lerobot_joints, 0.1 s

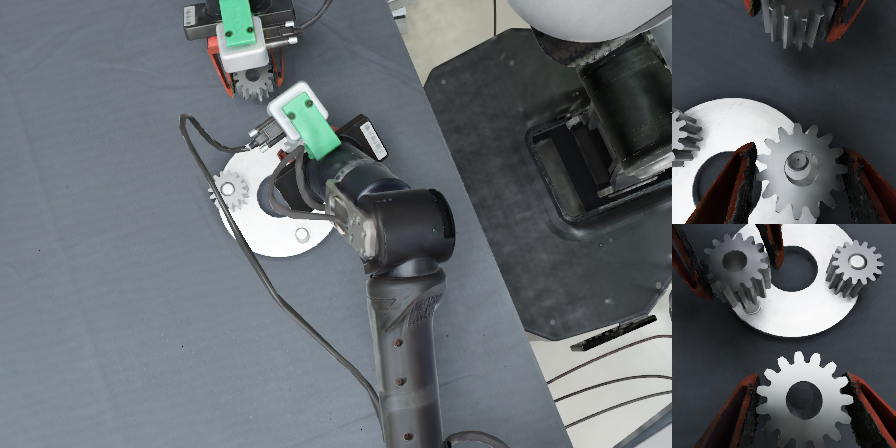R joints 4 119 -39 -41 -44 5, 265 -146 69, 12 62 -77, 98 -19 0, 42. L joints 1 157 -46 61 70 -32, 242 -56 60, 15 -62 -77, -97 -24 0, 42. Camera 294 153 823, -6 -16 -99, -93 38 0
{"right_j1.pos": 4.3, "right_j2.pos": 118.9, "right_j3.pos": -39.4, "right_j4.pos": -41.3, "right_j5.pos": -44.4, "right_j6.pos": 4.6, "right_grip.pos": 50, "left_j1.pos": 0.7, "left_j2.pos": 156.7, "left_j3.pos": -45.8, "left_j4.pos": 61.4, "left_j5.pos": 69.9, "left_j6.pos": -31.6, "left_grip.pos": 50}

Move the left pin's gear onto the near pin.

{"right_j1.pos": 4.3, "right_j2.pos": 118.9, "right_j3.pos": -39.4, "right_j4.pos": -41.3, "right_j5.pos": -44.4, "right_j6.pos": 4.6, "right_grip.pos": 30, "left_j1.pos": 1.3, "left_j2.pos": 157.1, "left_j3.pos": -46.4, "left_j4.pos": 61.9, "left_j5.pos": 69.8, "left_j6.pos": -30.9, "left_grip.pos": 30}
